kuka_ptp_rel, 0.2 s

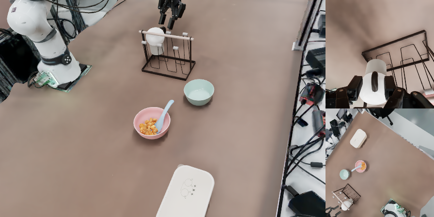R joints 26 25 18 -101 -17 95 -15, 418 295 164, -22 -45 -86, 91 -41 -1, 39. Camera 879 -595 741, -35 56 -75, 91 41 -12

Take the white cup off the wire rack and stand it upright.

PTP_REL {A1 -0.31, A2 -0.06, A3 -0.03, A4 -1.62, A5 -0.18, A6 1.55, A7 0.23}
GRIP(39.6)
